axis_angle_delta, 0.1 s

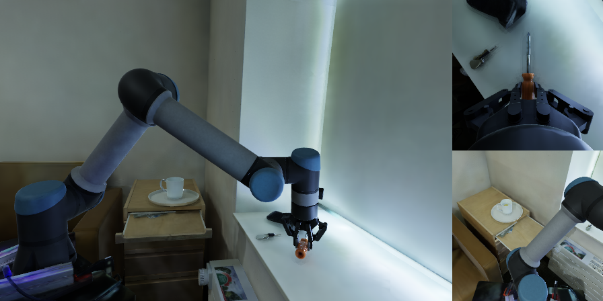R 508 -545 113, 25 7 -97, 25 -97 -1, 27. Camera -284 -845 508, 79 60 -14, 61 -79 2

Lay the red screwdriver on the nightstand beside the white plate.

position: -0.6 4.0 6.4; rotation: -0.94 -0.33 -0.10 0.2; gripper: 0.0
